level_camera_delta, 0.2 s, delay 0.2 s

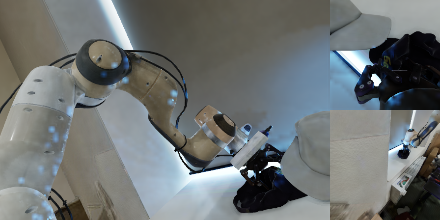R 252 356 739, 38 92 -7, -91 38 16, 88. Camera 401, 2 -3 100, 90 44 0

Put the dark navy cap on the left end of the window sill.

R500500501500502500460
